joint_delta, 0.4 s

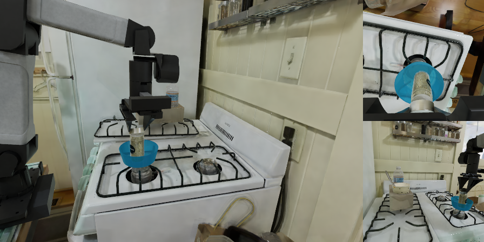R joints -10 100 88 -80 -2 81, 306 -4 165, -2 4 -100, -100 2 2, 40. Camera 175 -539 367, 44 84 -31, 89 -45 4

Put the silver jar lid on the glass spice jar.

R441529494497392422460
